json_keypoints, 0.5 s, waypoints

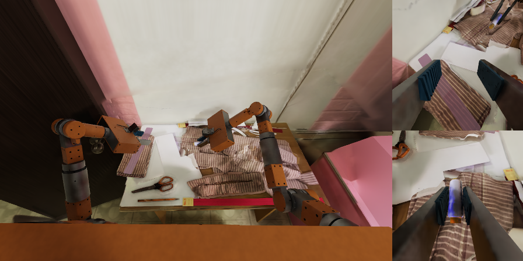R 510 -21 67, 0 67 -74, 100 6 6, 19. L 487 221 128, 43 -52 -74, -77 -64 0, 52. Base. Camera 60 -1 699, 64 0 -77, 1 -100 0
{"right": {"points": [510.4, -102.1, 155.6, 491.1, -22.5, 65.7, 529.9, -20.2, 67.9]}, "left": {"points": [435.7, 282.9, 216.4, 459.6, 197.7, 127.7, 515.0, 243.7, 127.8]}, "base": [0.0, 0.0, 0.000]}

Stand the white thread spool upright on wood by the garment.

{"right": {"points": [541.3, -200.6, 285.7, 559.9, -184.2, 167.9, 578.3, -178.5, 173.3]}, "left": {"points": [435.8, 283.0, 216.3, 459.6, 197.7, 127.7, 515.2, 243.7, 127.7]}, "base": [0.0, 0.0, 0.001]}
